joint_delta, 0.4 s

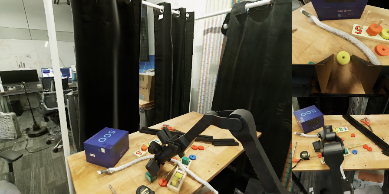R joints 0 120 66 7 -12 -13, 504 41 15, 66 22 -72, 32 -95 0, 49. Camera 51 474 541, 71 -65 -25, -68 -73 -3

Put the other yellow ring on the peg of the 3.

R500500500500500500479
